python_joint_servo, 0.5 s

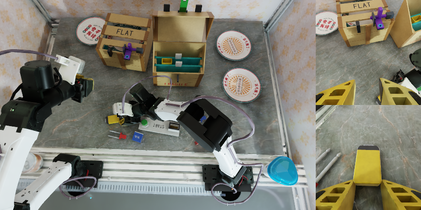R joints 51 126 69 10 -41 -36, 223 151 12, -19 81 -56, 97 23 0, 33. L joints -4 58 60 -44 12 9, 292 234 250, 68 -29 -67, -35 -94 4, 30. Camera 10 -29 844, 32 2 -95, 3 -100 -1
right.servo_j([0.890, 2.204, 1.200, 0.172, -0.708, -0.632])
right.gripper.move(0.033)
left.servo_j([-0.071, 1.014, 1.042, -0.774, 0.203, 0.156])
left.gripper.move(0.030)

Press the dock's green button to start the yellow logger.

right.servo_j([0.868, 2.045, 1.248, -0.170, -0.686, -0.783])
right.gripper.move(0.000)
